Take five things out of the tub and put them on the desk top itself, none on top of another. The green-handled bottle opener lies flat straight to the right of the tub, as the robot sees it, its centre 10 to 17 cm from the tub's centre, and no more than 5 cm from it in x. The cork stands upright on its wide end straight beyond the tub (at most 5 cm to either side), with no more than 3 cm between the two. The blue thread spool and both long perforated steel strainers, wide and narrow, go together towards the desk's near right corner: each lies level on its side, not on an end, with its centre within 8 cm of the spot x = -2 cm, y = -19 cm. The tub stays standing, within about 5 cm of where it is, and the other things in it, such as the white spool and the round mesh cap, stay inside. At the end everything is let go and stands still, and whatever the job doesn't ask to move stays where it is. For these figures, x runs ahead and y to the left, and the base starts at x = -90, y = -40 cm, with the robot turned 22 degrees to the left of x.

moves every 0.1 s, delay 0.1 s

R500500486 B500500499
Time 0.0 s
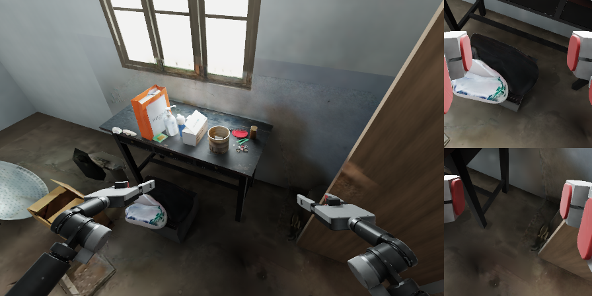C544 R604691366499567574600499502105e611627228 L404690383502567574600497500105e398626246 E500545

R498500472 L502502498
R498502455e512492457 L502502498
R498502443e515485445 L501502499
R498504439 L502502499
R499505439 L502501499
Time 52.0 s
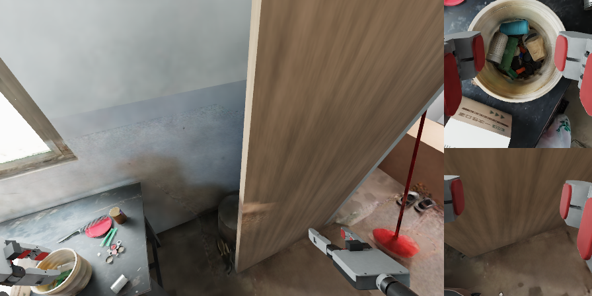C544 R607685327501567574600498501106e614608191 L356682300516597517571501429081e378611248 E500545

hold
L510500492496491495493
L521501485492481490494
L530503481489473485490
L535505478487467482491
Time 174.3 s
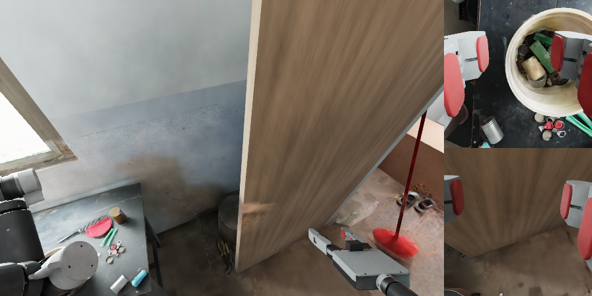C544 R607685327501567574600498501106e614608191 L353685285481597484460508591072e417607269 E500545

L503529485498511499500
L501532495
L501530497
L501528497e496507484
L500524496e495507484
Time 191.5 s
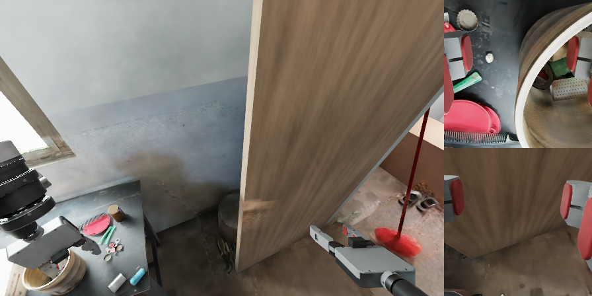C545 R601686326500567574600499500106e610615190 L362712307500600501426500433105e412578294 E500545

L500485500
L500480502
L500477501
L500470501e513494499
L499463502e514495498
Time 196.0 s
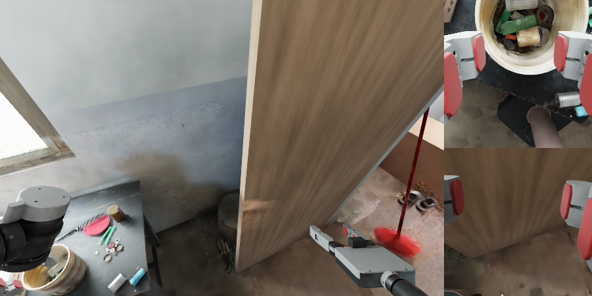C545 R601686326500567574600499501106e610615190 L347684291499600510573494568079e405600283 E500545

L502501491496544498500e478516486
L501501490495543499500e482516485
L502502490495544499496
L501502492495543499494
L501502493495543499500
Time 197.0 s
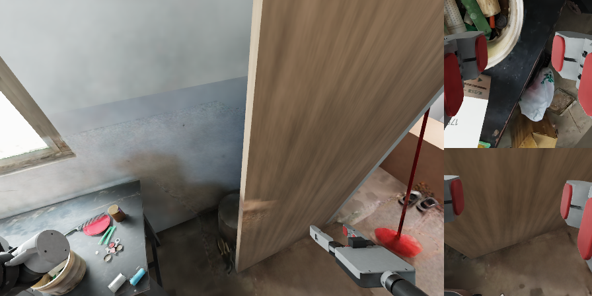C544 R601686326500567574600499500106e610615190 L350687283502599486562488423074e393612271 E500545

L502526495499505500500e502512483
L500533498
L501531497
L501528497
L501525497
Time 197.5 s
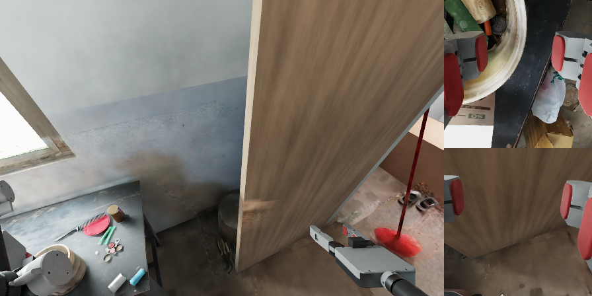C544 R601686326500567574600499500106e610615190 L350702282500599485555487418074e395617264 E500545

L501523496
L500518496
L500514497
L500510499
L501508499
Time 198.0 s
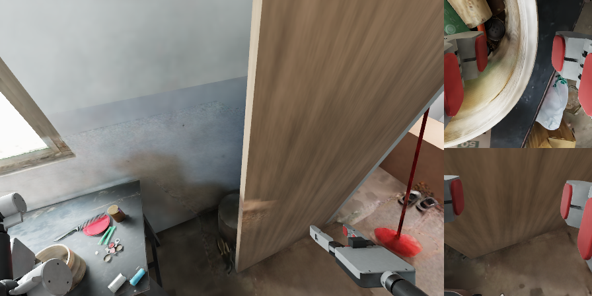C544 R601686326500567574600499500106e610615190 L350712281501599485555487418075e395619260 E500545

L500508500
L500508500
L500505501505504494500
L500502503511508488500
L497500505511509488500
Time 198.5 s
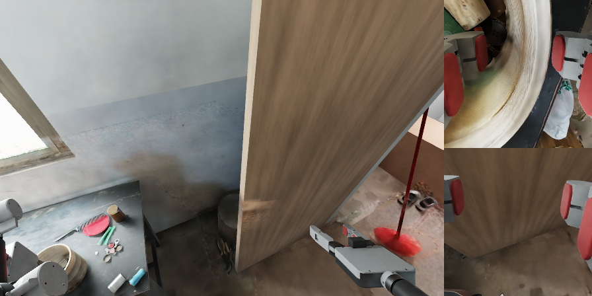C544 R601686326500567574600499501106e610615190 L351716282507599490550488414075e393620258 E500545

L497500505509509490500
L497500503505505495500
L497499500
hold
hold
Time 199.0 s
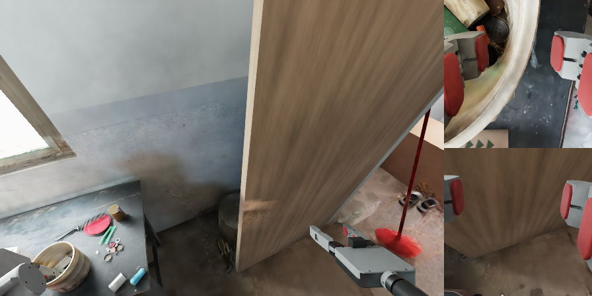C544 R601686326500567574600499501106e610615190 L350716283518598499541492409074e384619256 E500545

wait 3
L502500500499495500500
L505499501498490500500
L507499502498488500500
L506499501498488500500
L506499502498489500500
L506499502499489501500
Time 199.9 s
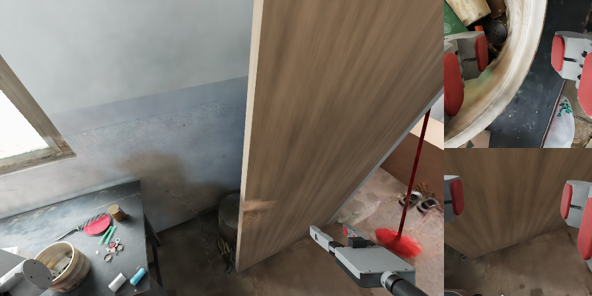C544 R601686326500567574600499501106e610615190 L353716283518598499557489419074e387619257 E500545

L506500502499489501500
L507500503498488500500
L506500504498488500500
L505500504499489500500
L505500504499489500500
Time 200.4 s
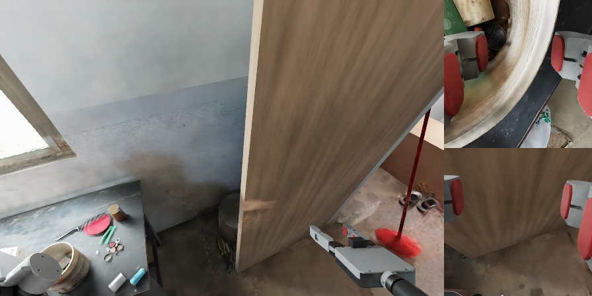C544 R601686326500567574600499501106e610615190 L356716285517599500574487434074e392619260 E500545

L505500505498489501500
L505500504498489501500
L505500505499488500500
L504500505500493500500
L504500505
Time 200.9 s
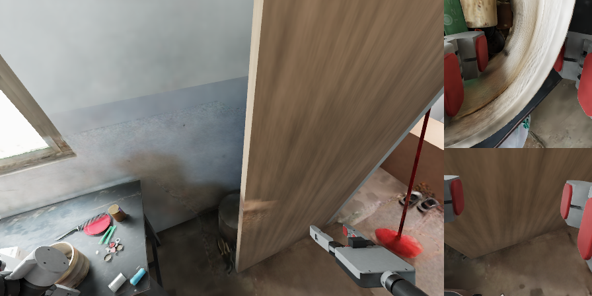C544 R601686326500567574600499501106e610615190 L358716287516599501586486451074e396618262 E500545

L503499505
L502498506500502500500
L501496503501504500500
L500494501502506500500
L499494502501506500500
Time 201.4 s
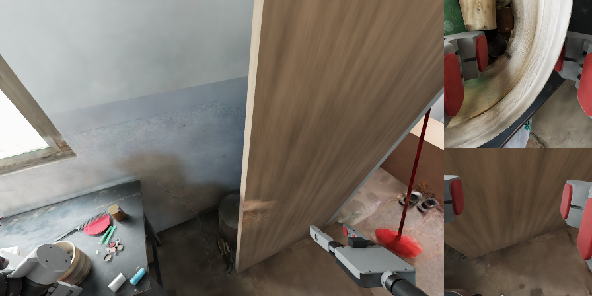C544 R601686326500567574600499501106e610615190 L359715289516599502585487449074e397618263 E500545

L499494502501506499500
L498494502502506499500
L498494502502506500500
L499497501501503500500
hold
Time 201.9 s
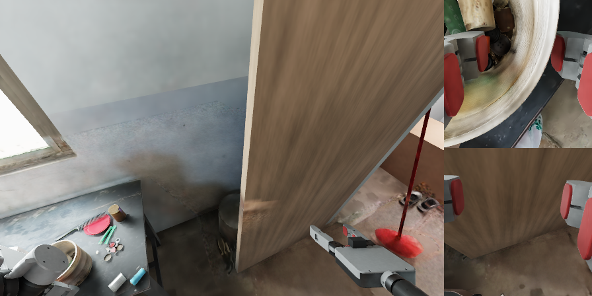C544 R601686326500567574600499501106e610615190 L359712290517598503579488439074e395617263 E500545

hold
hold
hold
L501499502499497500500
L501498504498494500500
L501497505499494500500
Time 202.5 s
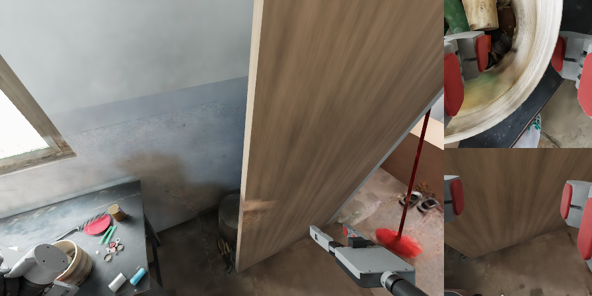C544 R601686326500567574600499501106e610615190 L359712290517599502581487442074e395617264 E500545

L502497506499494500500
L502497506499493500500
L502497506499494500500
L502498505498494500500
L502498505498493500500
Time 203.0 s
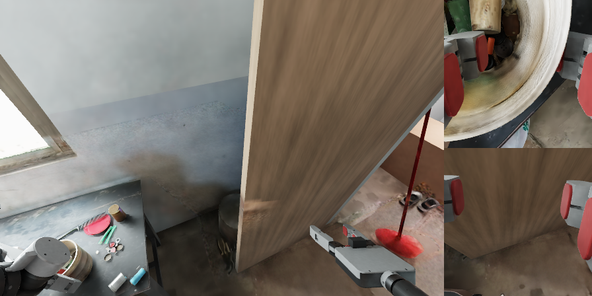C544 R601686326500567574600499501106e610615190 L359710293517599501587486453074e396615266 E500545

L503497506499493500500
L503497506499493500500
L502498505499493500500
L502498505499494500500
L502498505499494500500
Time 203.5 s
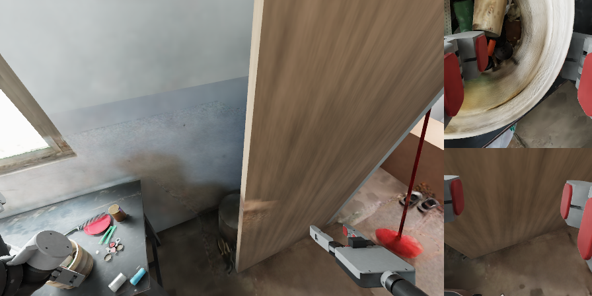C544 R601686326500567574600499501106e610615190 L360709296516599501593485465074e397614269 E500545

L502497506499493500500
L503497506499493500500
L503498506499493500500
L502499503499496500500
hold
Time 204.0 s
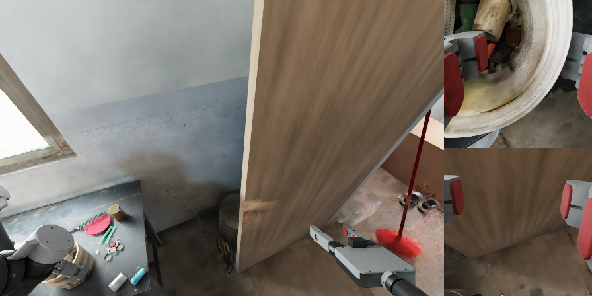C544 R601686326500567574600499501106e610615190 L361708298516599501596485478074e399612271 E500545

hold
hold
L501500502500495499500
L503500504500489499500
L503500505499487500505
L503500505499487500505
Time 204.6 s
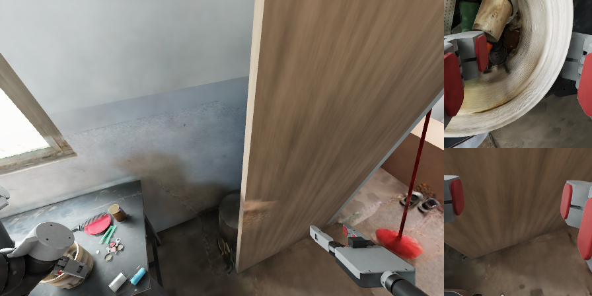C544 R601686326500567574600499501106e610615190 L362708299516599502598484489076e400611272 E500545

L503499505499487500500
L503500504499487500500
L503500505499487500506
L503500505499487500506
L502500506499487500500
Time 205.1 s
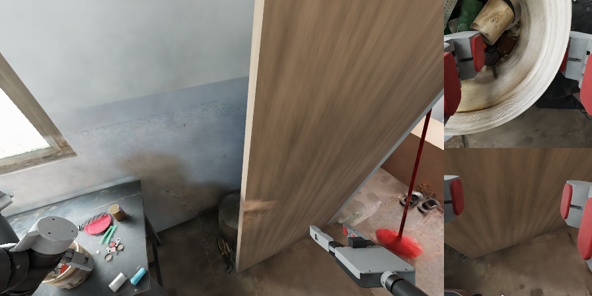C544 R601686326500567574600499501106e610615190 L364708302515599504598484514082e403610274 E500545

L502500506498487500500
L502500506498487500500
L502500506499487500500
L501500506499487500506
L500500506499487500506
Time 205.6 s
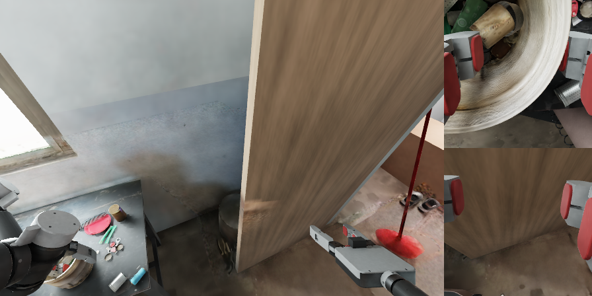C544 R601686326500567574600499501106e610615190 L364708305514599506591485539085e406608276 E500545

L500500506499487500500
L500500506499487500500
L500500507499487500505
L500500507499487499500
L499500506499487499500
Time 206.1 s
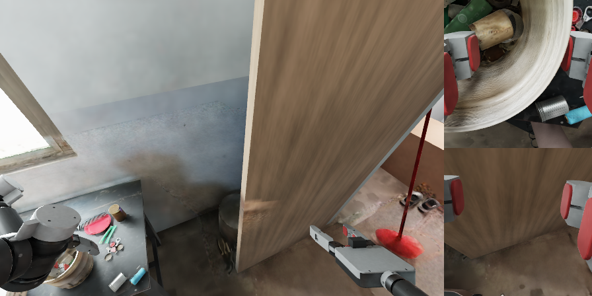C544 R601686326500567574600499501106e610615190 L364708308512599507578486561091e407606278 E500545

L498500506499487500500
L498499506499487500500
L499500506499487500500
L499500504500493500500
L500499501500499500505
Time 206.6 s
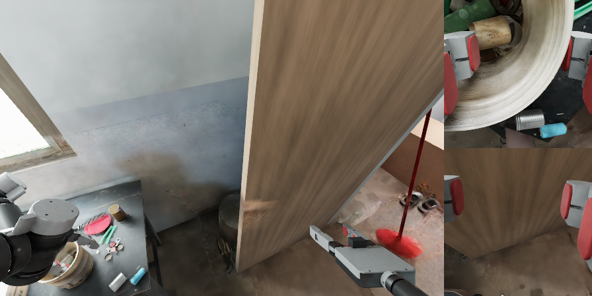C544 R601686326500567574600499501106e610615190 L363708311511599508561487578091e408604280 E500545

L500500500500500500505
hold
hold
hold
hold
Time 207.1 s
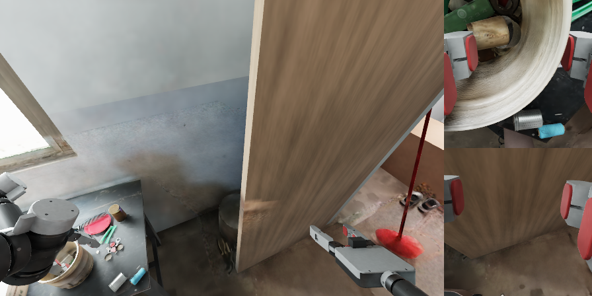C544 R601686326500567574600499501106e610615190 L363708311511599509560487579095e408604280 E500545

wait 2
L499500498
L497500496
L496501496
L497502496
L498504497
L498506498
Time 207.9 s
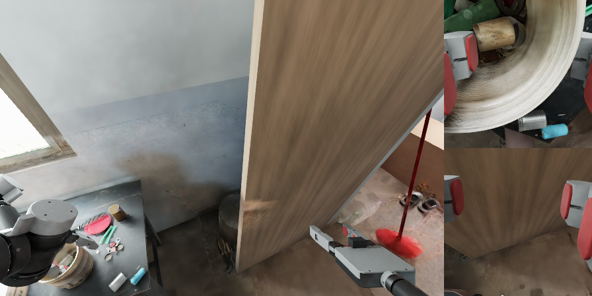C544 R601686326500567574600499501106e610615190 L362709310511599509560486579095e407604279 E500545

L498506499
L499506499
L500503499
hold
hold
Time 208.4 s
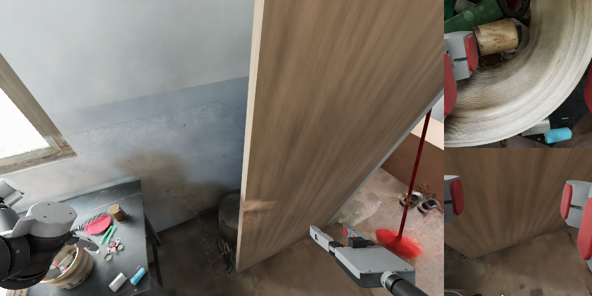C544 R601686326500567574600499501106e610615190 L361711310511599509561486578095e406605279 E500545

hold
L500501501
L500502504
L500499504500501500500
L501496503500502500500
L501496504500503500500
L500496504500503500500
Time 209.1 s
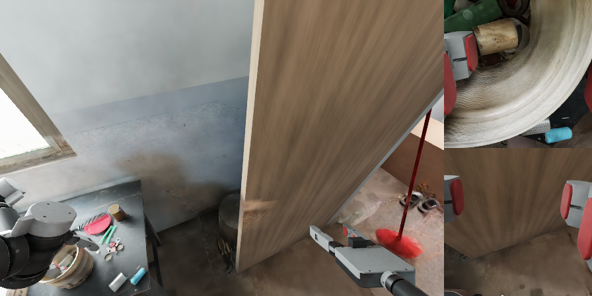C544 R601686326500567574600499501106e610615190 L362711310511599508561487578095e406605279 E500545

L501495504500505501500
L502495504501507501500
L502496504501508501500
L502497504501508501500
L502498502501505500500
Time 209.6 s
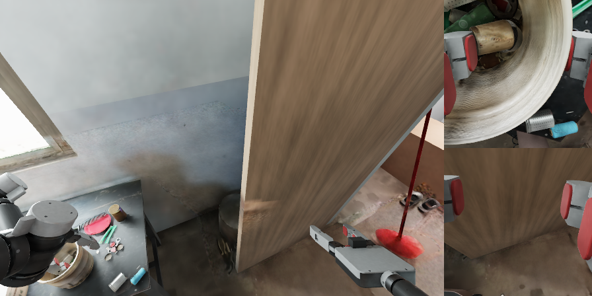C544 R601686326500567574600499501106e610615190 L362709312511599508570487570095e406604279 E500545

hold
hold
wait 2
L501500502501505500500
L502499502501510501500
L503499501501511501500
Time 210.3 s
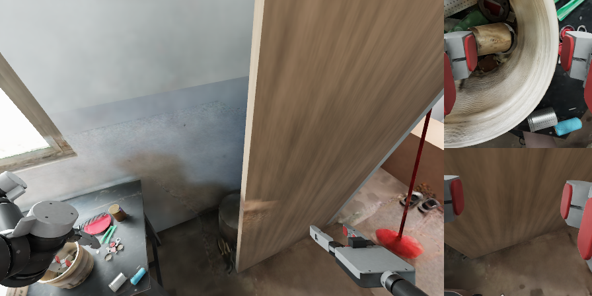C544 R601686326500567574600499501106e610615190 L363708313511599508576486564095e406605279 E500545

L504499502501511501500
L502500501501510501500
L501500500502510501500
L501500500502511501500
L501500500501511501500
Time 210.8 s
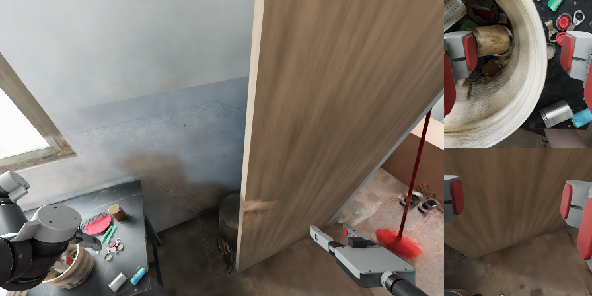C544 R601686326500567574600499501106e610615190 L364708313511599509588486546095e407606278 E500545

L500500500500506501500
hold
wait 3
L499500500
L498500500500501499500
L497500499
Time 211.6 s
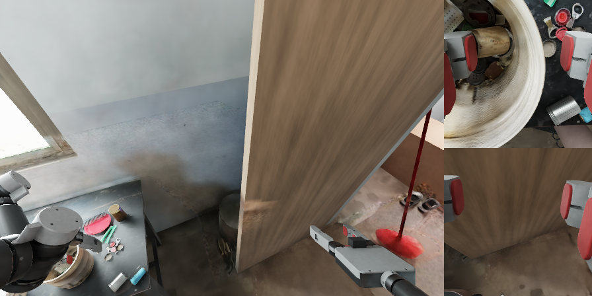C544 R601686326500567574600499501106e610615190 L364708313511599508591487539095e407606278 E500545

L496500499
L496499499
L497499499
hold
hold
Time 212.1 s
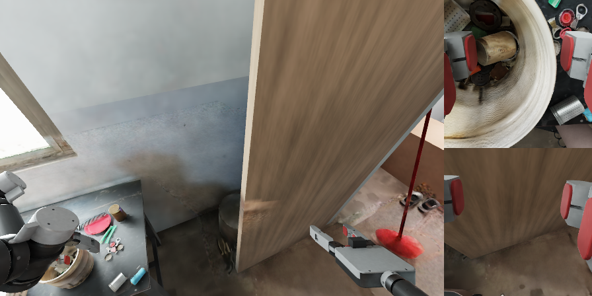C544 R601686326500567574600499501106e610615190 L362708313511599508591486539095e404606278 E500545

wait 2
L499493500
L498487500
L498481501
L499477500
L499470501
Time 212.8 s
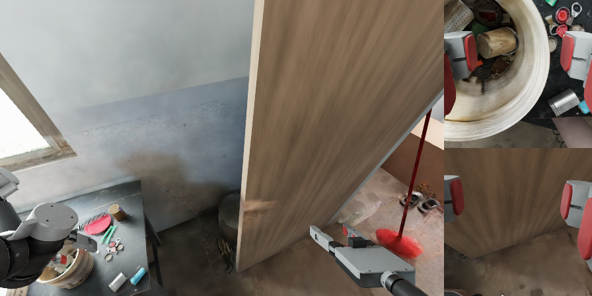C544 R601686326500567574600499501106e610615190 L362702312512599508591486539095e404605279 E500545

L499464502
L498470501501497501500
L497477500501495501500
L496486499499482503500
L493493497499468505500
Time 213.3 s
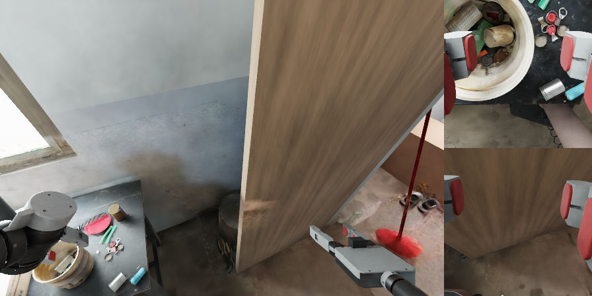C544 R601686326500567574600499501106e610615190 L361688311509599509588488547095e406600283 E500545

L495496495499465505494
L495497495498464506494
L494497494498465506500
L494496495499466506500e519497496
L494496495498465506496e515498496
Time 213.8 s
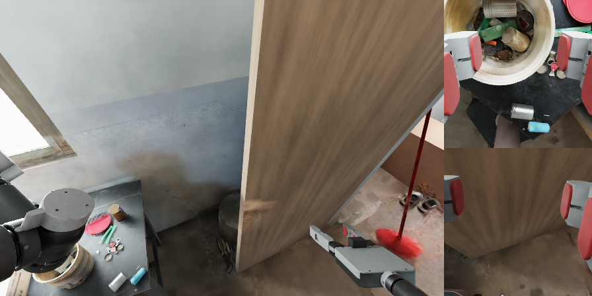C545 R601686326500567574600499500106e610615190 L357685309492599507538497592087e419596283 E500545

L493497495498465505500
L493497496499465505500
L493497496498466506500
L493497495498466506496
L493496495498465506500
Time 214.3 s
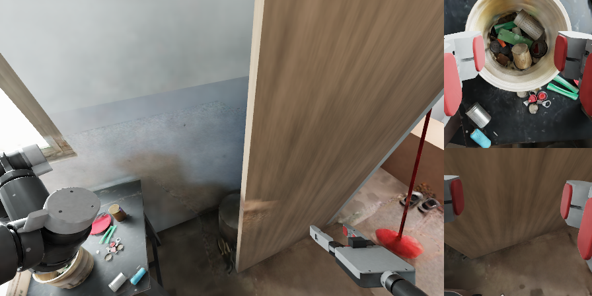C544 R601686326500567574600499500106e610615190 L352683306481598494470500595077e424594283 E500545

L496498497499481503500
L499499500
hold
hold
hold
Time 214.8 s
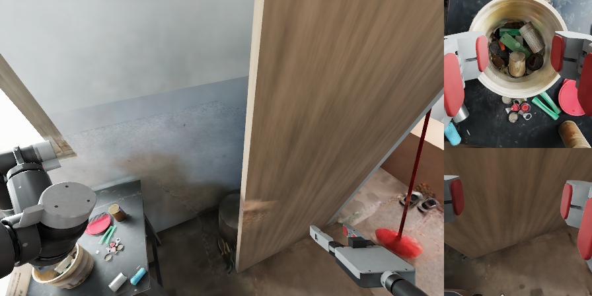C544 R601686326500567574600499501106e610615190 L350682305479597488449499586074e422592285 E500545

hold
hold
hold
hold
hold
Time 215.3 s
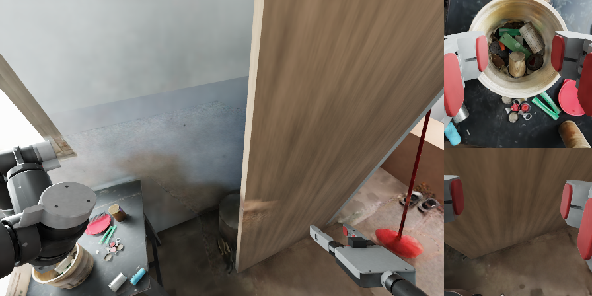C544 R601686326500567574600499501106e610615190 L350682305479597488449499586074e422592285 E500545

hold
hold
hold
hold
hold
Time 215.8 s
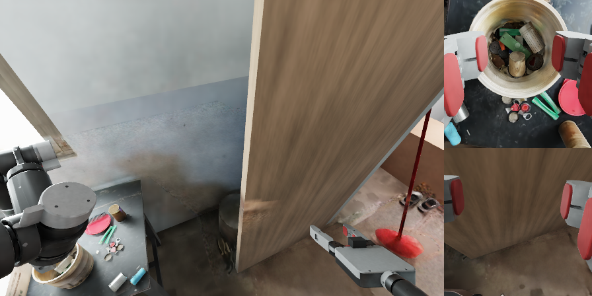C544 R601686326500567574600499501106e610615190 L350682305479597488449499586074e422592285 E500545

hold
hold
hold
hold
hold
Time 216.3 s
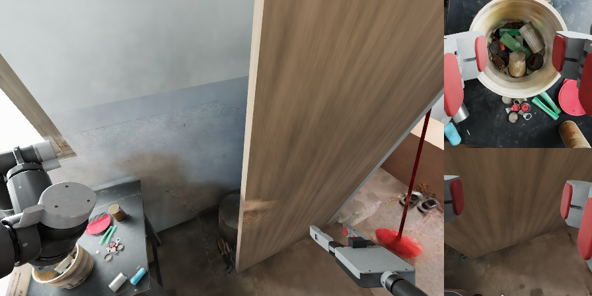C544 R601686326500567574600499501106e610615190 L350682305479597488449499586075e422592285 E500545

hold
hold
hold
hold
hold
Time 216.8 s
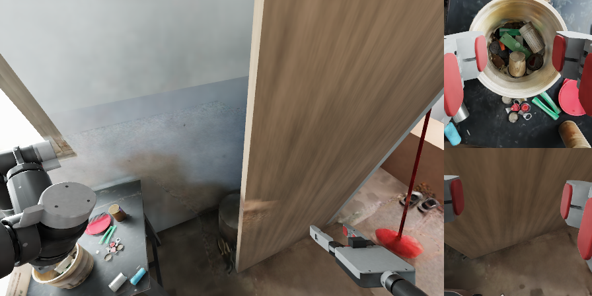C544 R601686326500567574600499501106e610615190 L350682305479597488449500586076e422592285 E500545

hold
hold
hold
hold
hold
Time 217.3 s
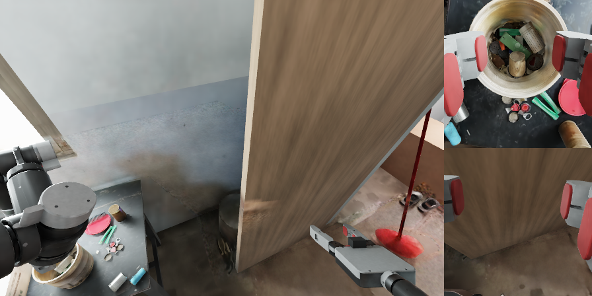C544 R601686326500567574600499501106e610615190 L350682305479597488449500586076e422592285 E500545

hold
hold
hold
hold
hold
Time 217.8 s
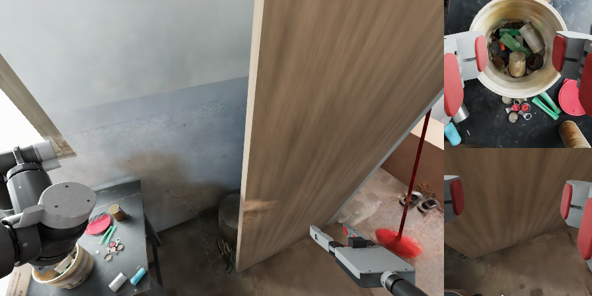C544 R601686326500567574600499501106e610615190 L350682305479597488449500586076e422592285 E500545

hold
hold
hold
hold
hold
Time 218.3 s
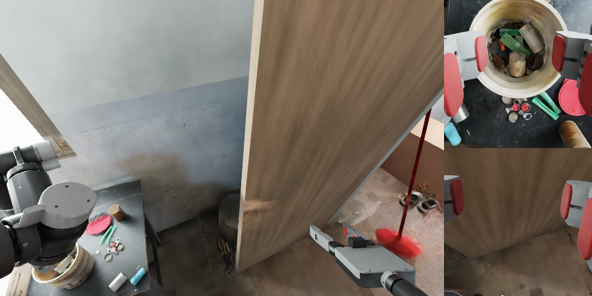C544 R601686326500567574600499501106e610615190 L350682305479597488449500586076e422592285 E500545

hold
hold
hold
hold
hold
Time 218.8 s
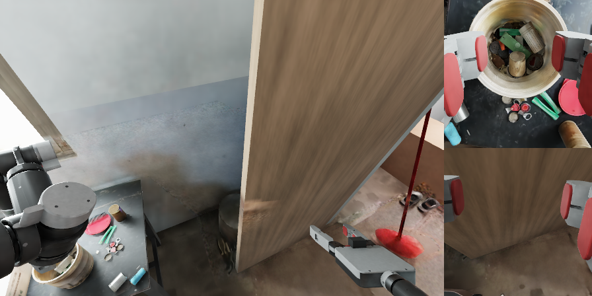C544 R601686326500567574600499501106e610615190 L350682305479597488449500586075e422592285 E500545

hold
hold
hold
hold
hold
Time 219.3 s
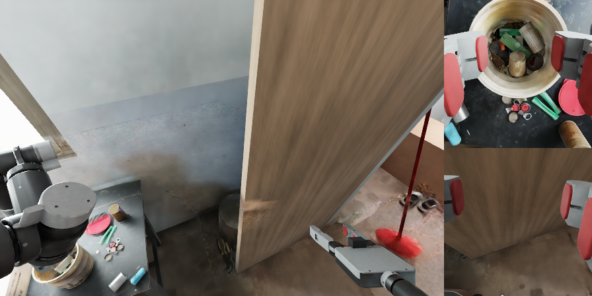C544 R601686326500567574600499501106e610615190 L350682305479597488449500586075e422592285 E500545

hold
hold
hold
hold
hold
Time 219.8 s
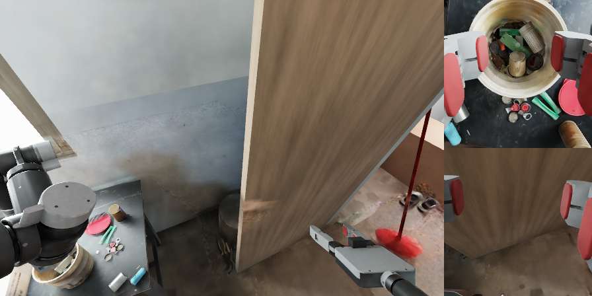C544 R601686326500567574600499501106e610615190 L350682305479597488449500586074e422592285 E500545

hold
hold
L504507503509499486484
L509513506517498472485
L504514504517496474489
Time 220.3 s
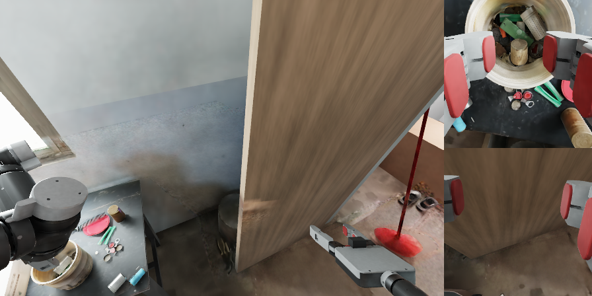C544 R601686326501567574600499500106e610615190 L353685306494600496450500586057e416592286 E500545

L502516503514497478491
L501524501507498488500
L497529500502499498500
L501531499
L501530499
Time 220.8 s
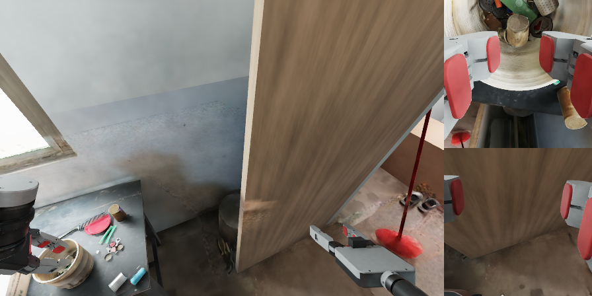C544 R601686326500567574600499501106e610615190 L354697308520597513447499585048e394595286 E500545

L503524500500500498500
L504519500
L503517501500500497500
L505516502500500496500e489507492
L502509500
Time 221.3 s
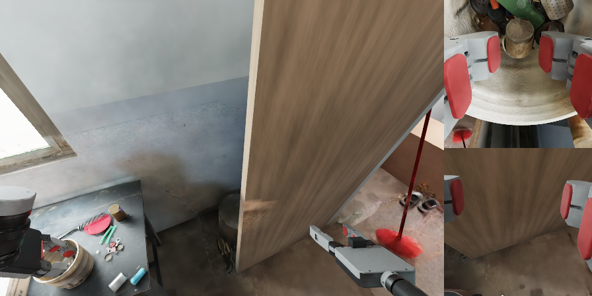C544 R601686326500567574600499501106e610615190 L356709308524596513447501585047e391599283 E500545

L500502499
hold
hold
hold
hold
